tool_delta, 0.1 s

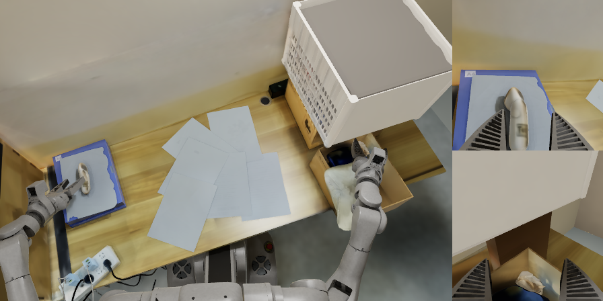R 529 1186 580, 34 46 82, 92 0 -39, 104. L -619 1250 468, 13 63 77, 96 -26 5, 64. Camera 1428, -2 90 43, 100 2 0

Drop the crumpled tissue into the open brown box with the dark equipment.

R497500494500500500501 L505501495500500500501
